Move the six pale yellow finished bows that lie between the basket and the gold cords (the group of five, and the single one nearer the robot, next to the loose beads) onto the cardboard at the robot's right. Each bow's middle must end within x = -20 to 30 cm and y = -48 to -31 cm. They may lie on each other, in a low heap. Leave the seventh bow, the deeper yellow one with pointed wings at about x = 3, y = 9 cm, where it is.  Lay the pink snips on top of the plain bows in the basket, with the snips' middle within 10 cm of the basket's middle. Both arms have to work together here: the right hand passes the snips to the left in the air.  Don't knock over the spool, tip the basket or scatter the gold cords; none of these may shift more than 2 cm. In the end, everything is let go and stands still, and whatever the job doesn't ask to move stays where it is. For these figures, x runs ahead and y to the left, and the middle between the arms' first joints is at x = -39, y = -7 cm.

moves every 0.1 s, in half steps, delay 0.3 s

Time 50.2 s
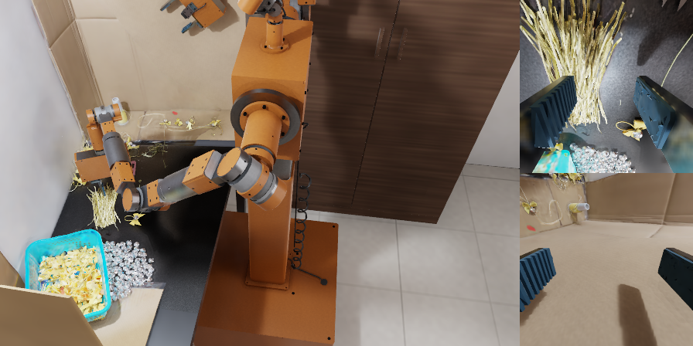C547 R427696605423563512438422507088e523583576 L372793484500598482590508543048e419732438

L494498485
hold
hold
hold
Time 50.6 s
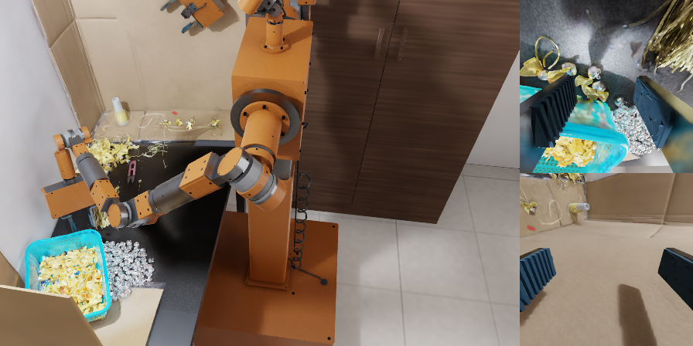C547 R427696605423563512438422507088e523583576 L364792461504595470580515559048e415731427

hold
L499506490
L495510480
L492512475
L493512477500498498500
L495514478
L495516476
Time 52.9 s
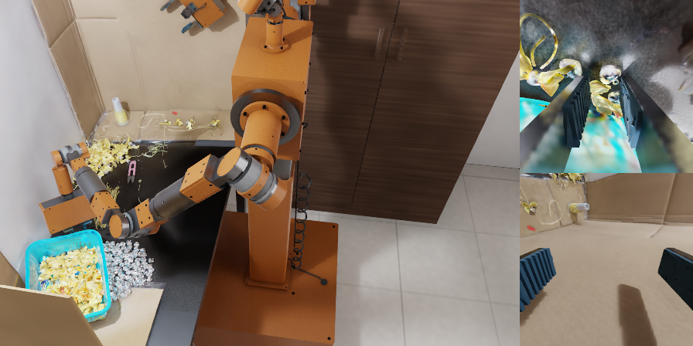C547 R427696605423563512438422507088e523583576 L362800453503596471579515559020e416734422

L502502500500502500491
L502502500500502500492
L502504500500500500493
L502504498500500498495
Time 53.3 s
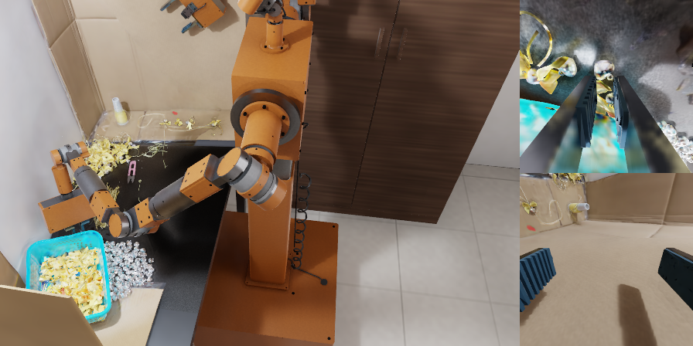C547 R427696605423563512438422507088e523583576 L362800453503596471579515559011e416733422

L510510499
L504502499
L512508500e506508497
L504500499
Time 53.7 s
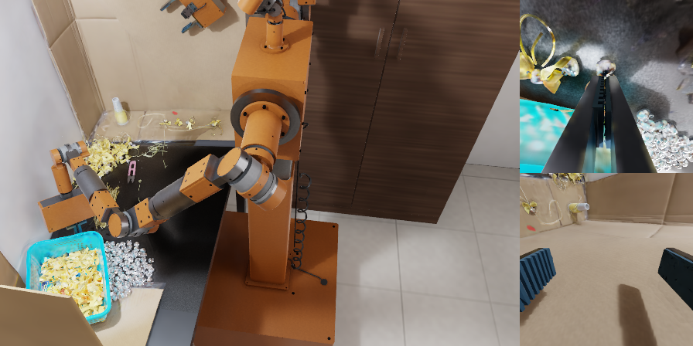C547 R427696605423563512438422507088e523583576 L361799453503596471579515559000e416733422

L500480518
L499458536
L505436552502502502500
L513418563504502501500
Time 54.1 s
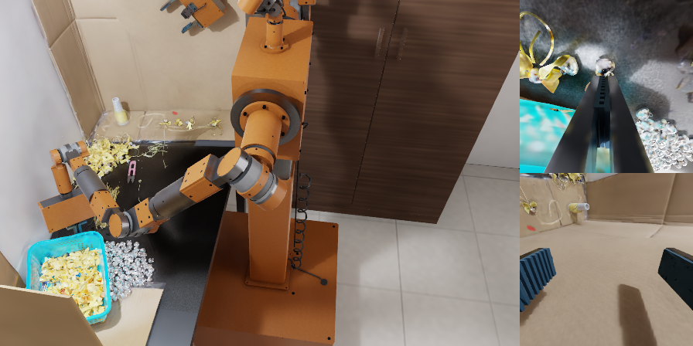C547 R427696605423563512438422507088e523583576 L362799453505595470579514559000e416732423

L516424556516510502500
L515434548529518504500
L516442542531520506500
L518442540531520504500
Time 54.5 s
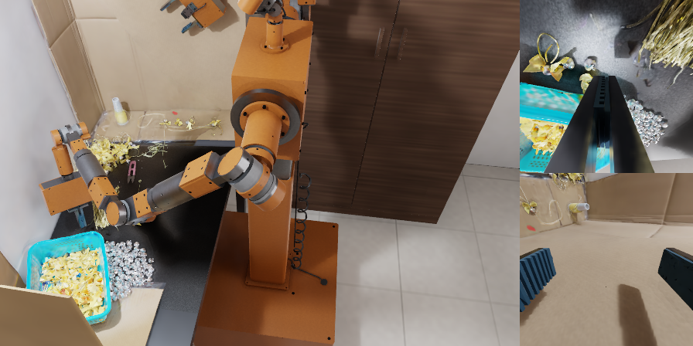C547 R427696605423563512438422507088e523583576 L365784466503597476582511556000e414730427

L518442540529520504500
L515444538527518504500
L509470521514510502500
L501492504
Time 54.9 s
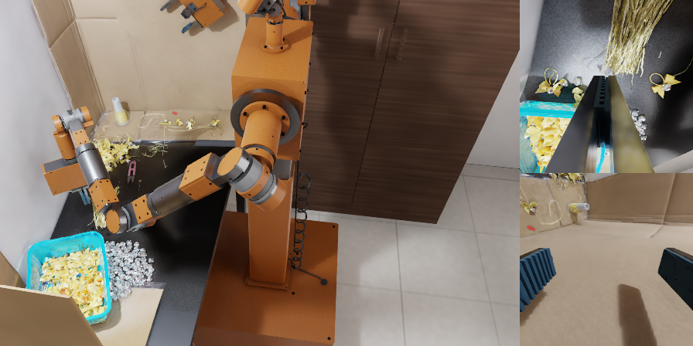C547 R427696605423563512438422507088e523583576 L369771475498600499589503545000e415731423

hold
hold
L500502500500500500540
L500500500500500500540
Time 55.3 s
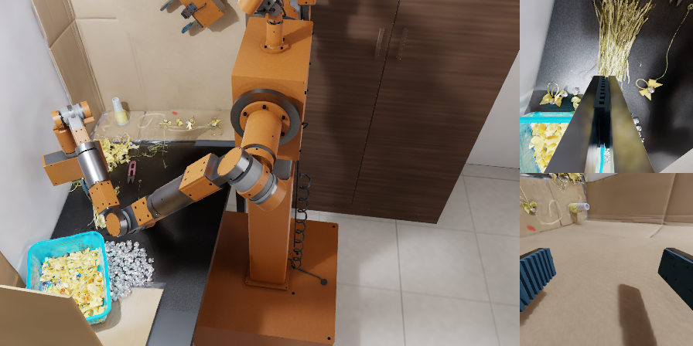C547 R427696605423563512438422507088e523583576 L370767478497600506591501541000e415732422

L500500500500500500540
L500500500500500500528
L500500500500500500516
hold
